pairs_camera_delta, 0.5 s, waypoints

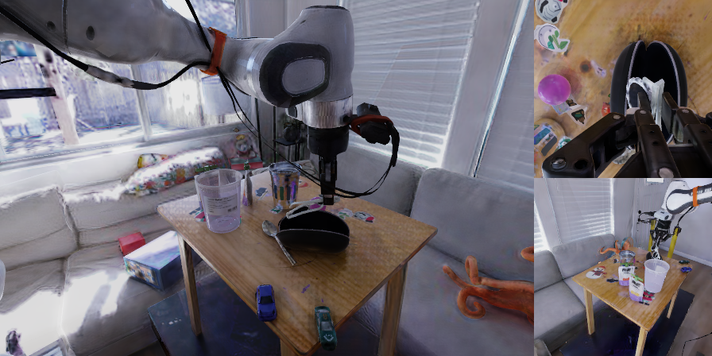R 131 40 586, 12 85 52, -18 53 -83, 17. Camera 400, -2 -92 -39

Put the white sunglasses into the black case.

position x=-1 y=+43 z=+14 rotation rx=+0.0 ry=-0.4 rz=-0.1 grip=-17
